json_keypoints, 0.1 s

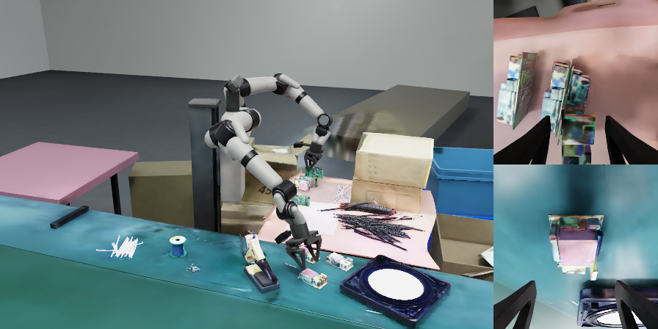R 372 -607 64, 33 -25 -91, 62 79 0, 66. L 382 214 95, -22 7 -97, 32 95 -1, 46. Base. Camera 320 -1876 863, -11 93 -34, 99 12 0
{"right": {"points": [333.2, -577.4, 173.7, 345.9, -641.4, 64.2, 399.0, -573.4, 64.6]}, "left": {"points": [408.8, 205.2, 211.5, 392.7, 244.5, 94.6, 371.5, 182.6, 95.0]}, "base": [0.0, 0.0, 0.000]}

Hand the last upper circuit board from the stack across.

{"right": {"points": [333.1, -577.4, 173.7, 345.4, -642.1, 64.2, 399.5, -572.7, 64.6]}, "left": {"points": [408.5, 206.2, 210.7, 392.7, 246.4, 94.0, 371.2, 184.0, 94.0]}}
